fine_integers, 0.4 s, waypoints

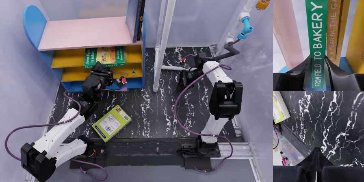R 315 -197 127, 4 68 -74, 17 -73 -66, 0. L 340 212 328, 98 -16 -11, -11 3 -99, 22. Camera -181 18 963, 51 2 -86, 0 -100 -3
31550,-19668,12747,-23932,-1915,-1255,0,34004,21166,32788,-11956,14231,-12593,2208

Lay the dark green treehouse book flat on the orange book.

31550,-19686,12728,-23944,-1918,-1256,0,36773,20472,33150,-11415,14089,-13356,0
